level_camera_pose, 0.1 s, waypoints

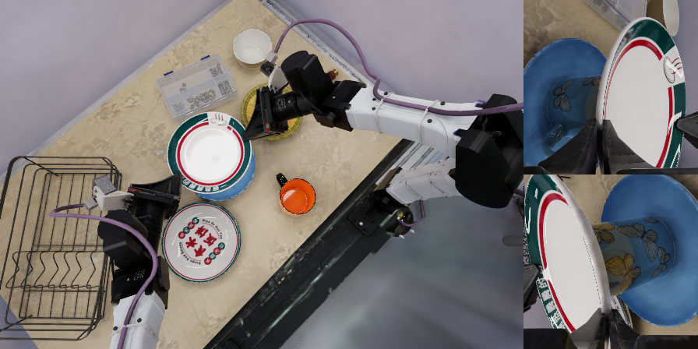R -37 623 250, -85 53 -2, 52 83 22, 6. L -200 622 144, -5 41 91, 45 -81 38, 5. Camera 767, -1 97 24, 100 1 0
R491656313415553498552583522006 L450655286495541591545419538005

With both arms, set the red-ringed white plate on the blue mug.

R490657313415553499552583521000 L450656287494540591544419539000
